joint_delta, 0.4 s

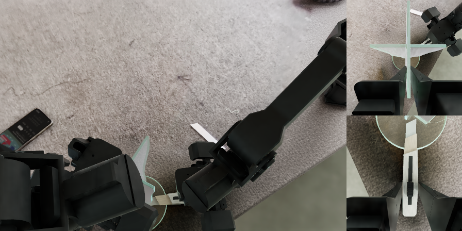R joints 50 127 96 -43 10 30, -47 32 16, 14 29 -95, 93 -38 2, 24. L joints -43 72 70 -70 -18 -44, -14 191 190, 23 -35 -91, -85 -53 -1, 3. Camera -185 172 664, 46 -26 -85, -49 -87 0

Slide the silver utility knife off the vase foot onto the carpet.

R507456450505502506476 L500499499501500500497
